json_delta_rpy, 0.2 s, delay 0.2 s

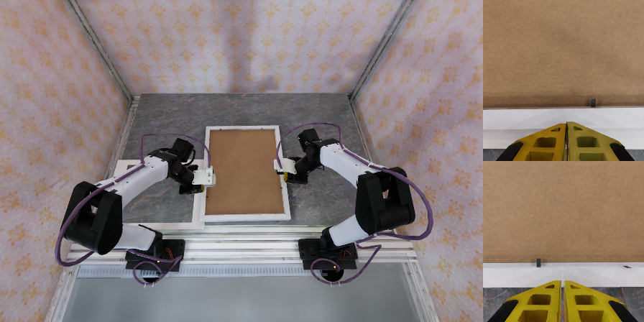R 254 -177 63, 0 41 -91, 100 0 1, 0. L 216 154 61, 0 -40 -92, -100 0 0, 0. Camera -112 3 852, 49 0 -87, 0 -100 0

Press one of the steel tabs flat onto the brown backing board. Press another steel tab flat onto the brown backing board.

{"right": {"position": {"x": 3.2, "y": 0.2, "z": -1.3}, "rotation": {"roll": 0.1, "pitch": -0.2, "yaw": -0.1}}, "left": {"position": {"x": 37.2, "y": -0.5, "z": -4.0}, "rotation": {"roll": -0.2, "pitch": -0.1, "yaw": 0.6}}}
